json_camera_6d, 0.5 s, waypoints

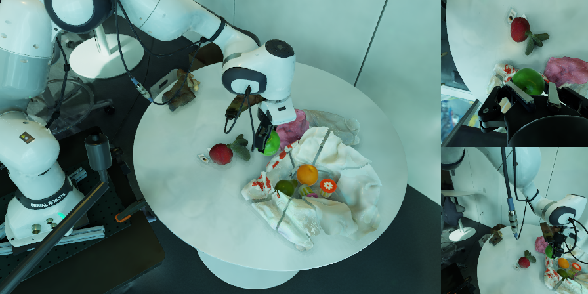R 143 -15 1075, 2 63 78, 49 -69 54, 74. Camera 999, 0 -64 -77
{"arm": {"position": [0.143, -0.015, 1.075], "rotation": [-0.873, -0.372, 0.317, 0.488, -0.686, 0.540], "gripper": 0.074}}

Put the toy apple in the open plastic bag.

{"arm": {"position": [0.206, 0.025, 1.098], "rotation": [-0.736, -0.524, 0.429, 0.677, -0.566, 0.470], "gripper": 0.033}}
